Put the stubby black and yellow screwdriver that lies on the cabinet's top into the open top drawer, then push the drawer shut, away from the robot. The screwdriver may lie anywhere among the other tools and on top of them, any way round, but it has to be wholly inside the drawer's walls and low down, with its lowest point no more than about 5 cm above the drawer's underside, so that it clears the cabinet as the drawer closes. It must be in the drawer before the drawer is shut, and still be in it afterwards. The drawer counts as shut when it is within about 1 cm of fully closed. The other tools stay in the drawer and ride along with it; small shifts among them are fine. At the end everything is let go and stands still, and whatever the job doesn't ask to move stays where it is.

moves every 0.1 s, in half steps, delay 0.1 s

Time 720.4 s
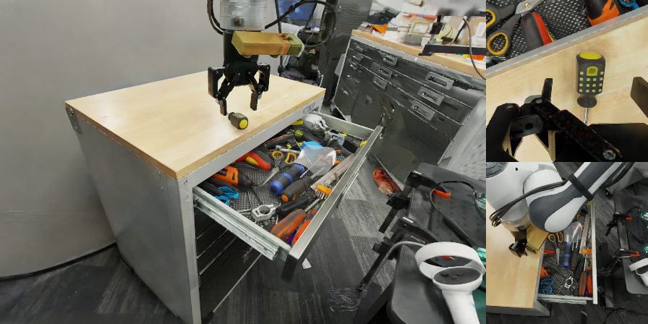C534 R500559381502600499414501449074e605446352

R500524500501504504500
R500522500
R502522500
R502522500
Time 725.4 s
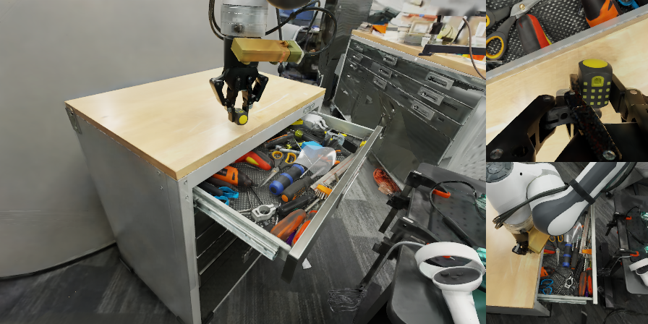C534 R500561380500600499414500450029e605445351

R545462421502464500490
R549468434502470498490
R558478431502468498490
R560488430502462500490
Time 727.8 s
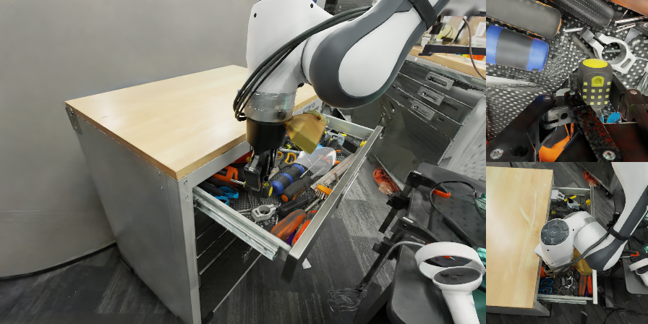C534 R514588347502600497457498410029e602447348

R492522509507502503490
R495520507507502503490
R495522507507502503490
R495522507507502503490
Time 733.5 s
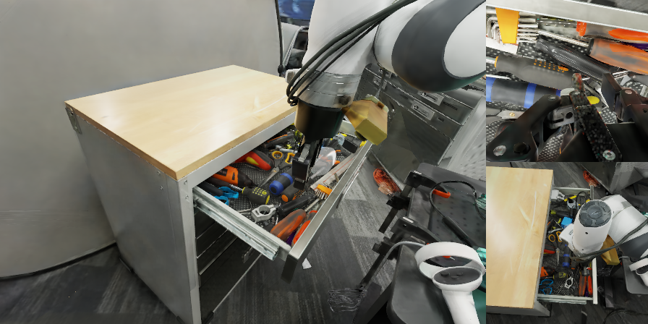C534 R535577342500600501452501413022e620432337

R580484476499518504490
R588486474501518504490
R571484479501516504500
R573488479501516504489
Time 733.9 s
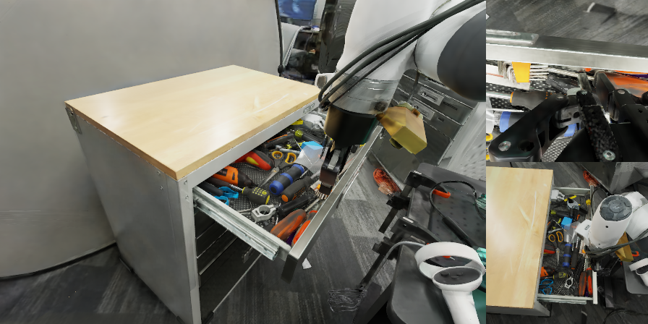C534 R547577338499600501447500415011e627429332

R575492479501518504489
R584498475501520504492
R561494479501516504500
R540520483501512504500
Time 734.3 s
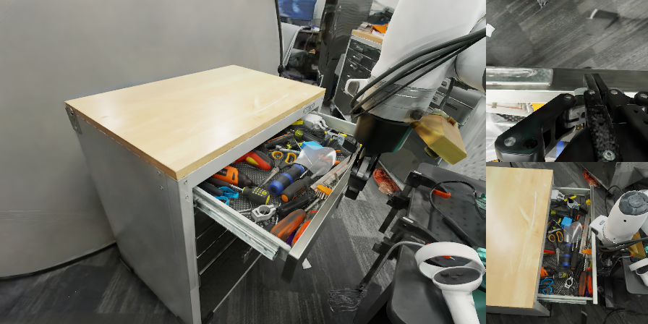C534 R559578336499600501442500418000e634427328

R521544488501510504500
R508554489500508502500
R493564497498508502500
R475568505496508501500
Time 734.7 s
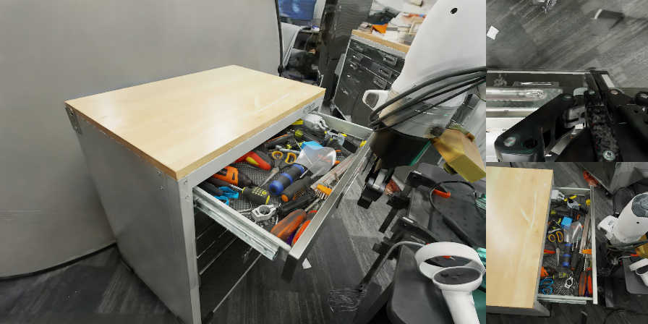C534 R565583335497600504441501419000e634427328

R461552515496508501500
R451536521496508499500
R445520522498508502500
R445510522500508502500
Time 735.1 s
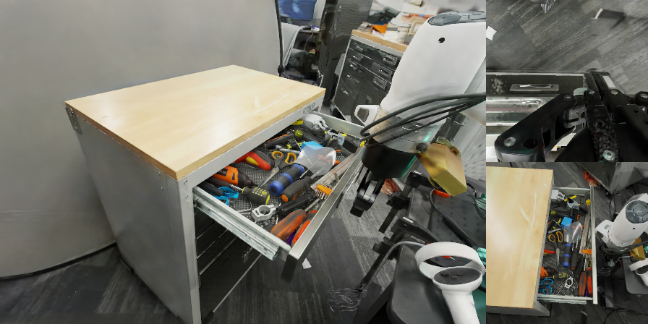C534 R563589336497600503441500419000e625430335

R451506521502506502500
R456504520502506502500
R458504521502506502500
R458504521502506502500
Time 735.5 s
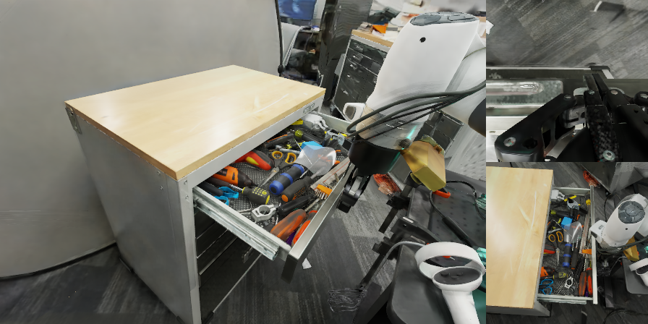C534 R558590339495600503441500419000e622431337

R455504522502506502500
R448502527504506503500
R425500543505506507500
R404496559506506509500
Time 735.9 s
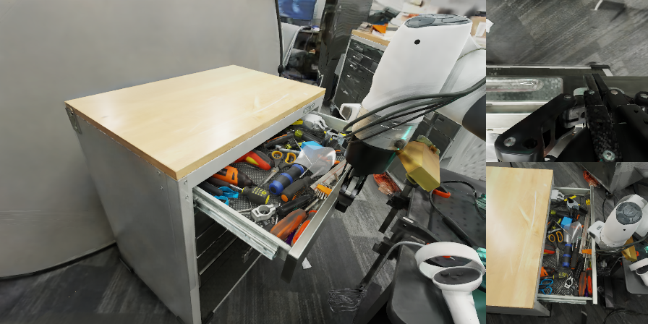C534 R557591340495600504441500419000e621432338

R384494576508508514500
R370492586510508514500
R365492591509506516500
R363492592509506516500
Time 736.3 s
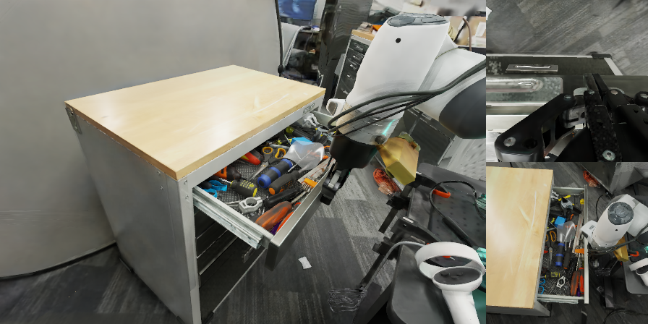C534 R549591346492599506441500419000e618434341

R363492590511506516500
R365492589511506516500
R367492589511506516500
R368490587511506516500
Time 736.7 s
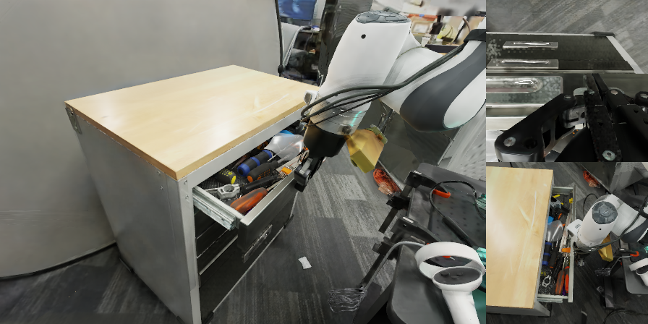C534 R536590356487599510441500420000e612438344

R368490587511506516500
R372490584509506516500
R377490579510504514500
R398492565508504512500
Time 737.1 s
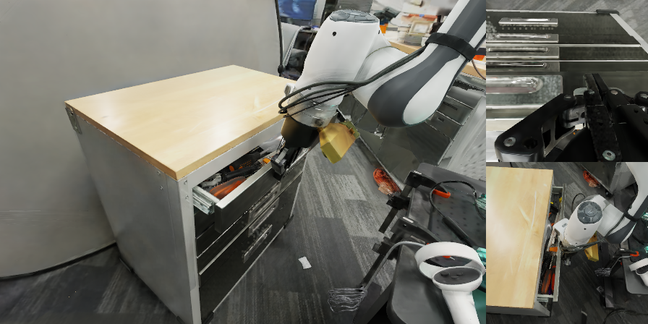C534 R525590365483598513440500420000e608441346

R408492558506502509500
R419494552505502507500
R426496549505502505500
R435496545
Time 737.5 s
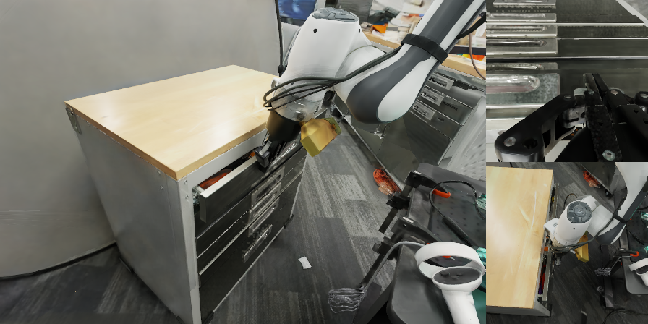C534 R517589370480597515439500421000e605444348

R437496541
R442496538
R444496538
R444496536
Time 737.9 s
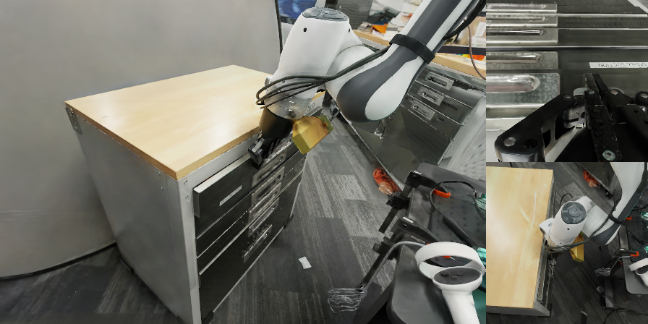C534 R513589372479596516439500421000e603446349

R442496538
R440496540
R440496540501502506500
R440496540501502506500
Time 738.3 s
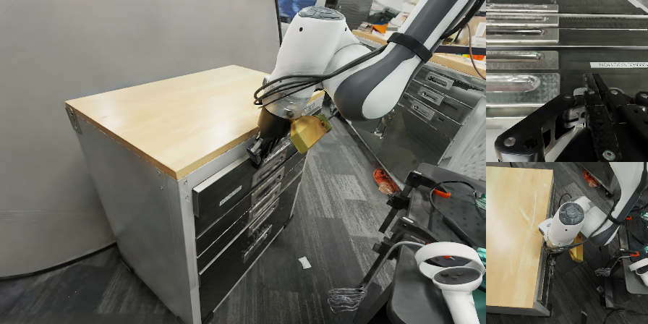C534 R513589373481597517439502420000e603446349

R440496540501502508500
R440496540501502508500
R440496540501502508500
R440496540501502508500
R440496540501502508500
R440496540501502508500
R459494525501502508500
R480492510501502508500
R503484493501502506514
R525474476501502506513
R545466464500504502510
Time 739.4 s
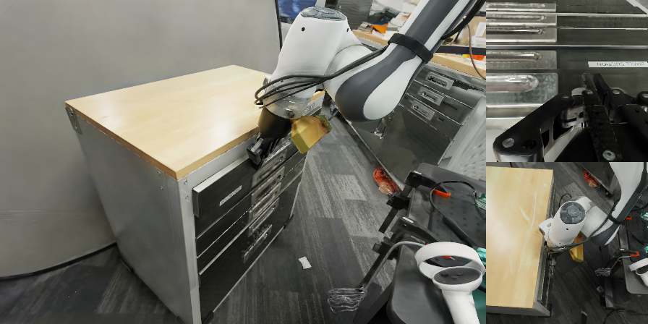C534 R513589372479596516440500420007e604445349

R561434456497504495540
R569404456496506491540
R562400465494506491540
R558406474496504489540
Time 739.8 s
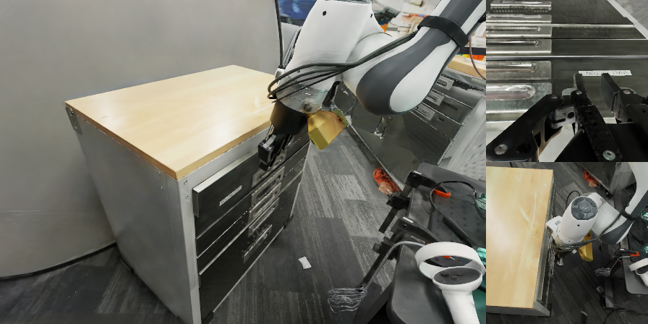C534 R519582365479597514440498420023e610439345

R545438488498502491540
R532468494499502494540
R521488498497504495540
R512500500497504495532
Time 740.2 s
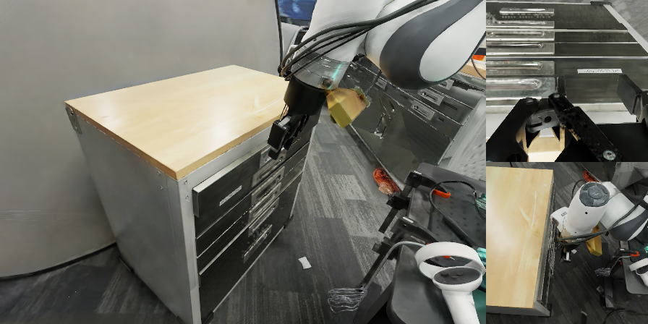C534 R524572363481597514440500420055e620433341

R508500501497504495524
R504498501497502495517
R500496500498502498508
R498496500
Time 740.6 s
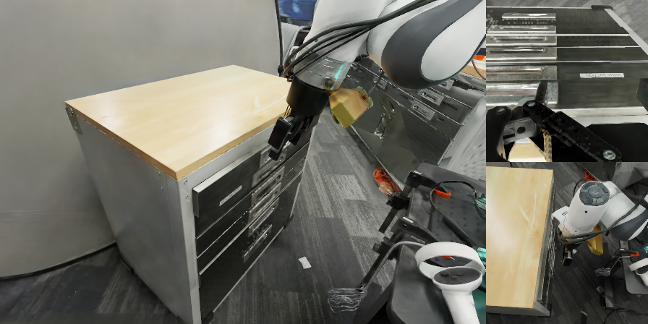C534 R526572363483598513439500421084e620433341

R496496501
R496496501
R496496501
hold
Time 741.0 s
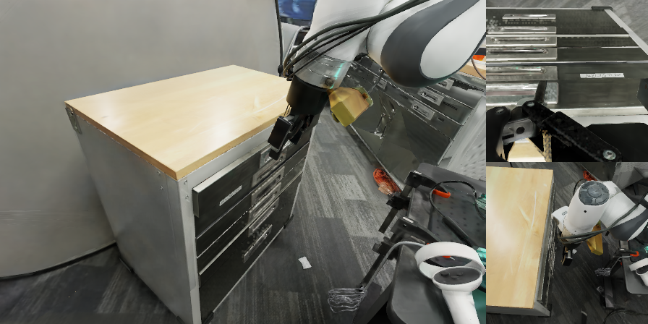C534 R526572363483598513439500421084e621433340

hold
hold
hold
hold
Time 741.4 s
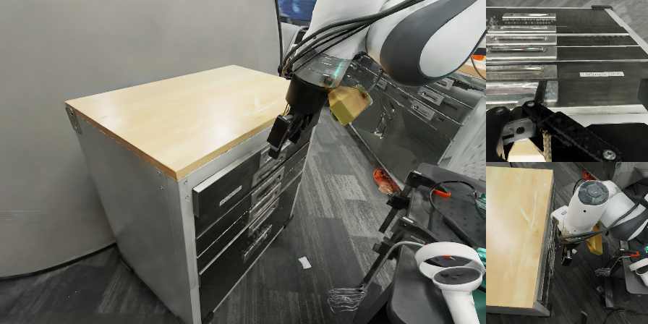C534 R525572363483598513439500421084e621433340

hold
hold
hold
hold
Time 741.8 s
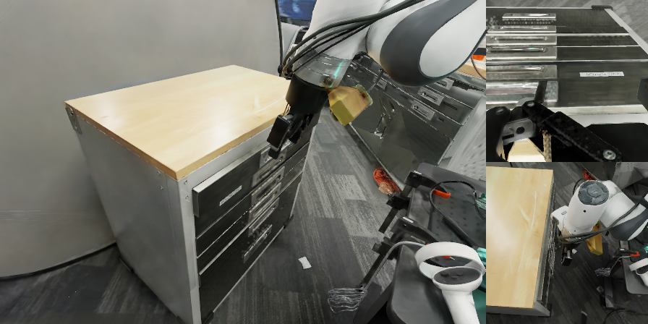C534 R525572363483598513439500421084e621433340

hold
hold
hold
hold
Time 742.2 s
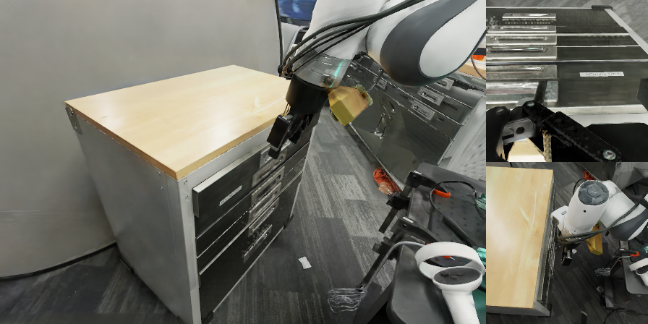C534 R525572363483598513439500421084e621433340

done
